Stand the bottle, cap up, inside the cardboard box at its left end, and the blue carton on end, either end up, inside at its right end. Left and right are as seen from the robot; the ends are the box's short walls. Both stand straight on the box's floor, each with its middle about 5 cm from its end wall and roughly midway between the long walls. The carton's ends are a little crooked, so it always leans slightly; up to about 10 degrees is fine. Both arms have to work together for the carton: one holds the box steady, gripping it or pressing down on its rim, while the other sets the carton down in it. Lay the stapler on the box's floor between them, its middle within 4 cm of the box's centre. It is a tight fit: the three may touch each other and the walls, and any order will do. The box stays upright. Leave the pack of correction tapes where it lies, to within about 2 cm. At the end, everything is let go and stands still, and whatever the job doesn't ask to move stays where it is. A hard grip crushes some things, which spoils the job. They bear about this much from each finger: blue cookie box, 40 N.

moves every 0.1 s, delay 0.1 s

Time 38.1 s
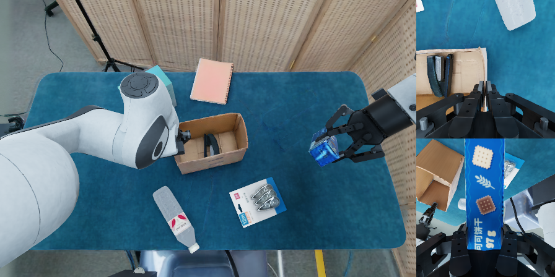C567 R567630298435570471557521421039e563542216 L474673314505600501402505483004e438543223

R461474518486509512490
R460475517486508512490
R459477517486508512490
R458479518486507511490
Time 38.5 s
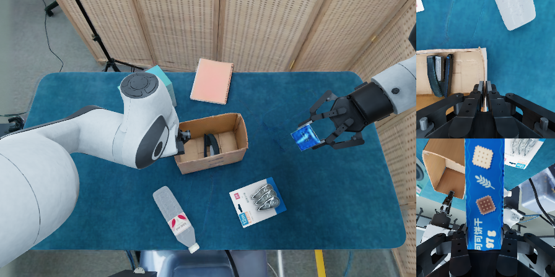C567 R553625305422556471546518413039e563545222 L474673314505600501402505483004e438543223

R458479518486507511490
R470482511489505508490
R469483511490505508490
R467482512489505508490
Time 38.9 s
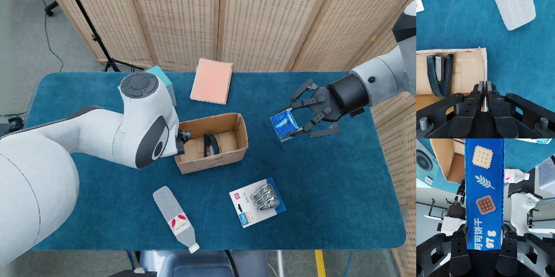C567 R542623312415545472537514408039e563547227 L474673314505600501402505483004e438543223

R461481515488506510490
R469483510490504507490
R467486511490503507490
R468486512490504507490
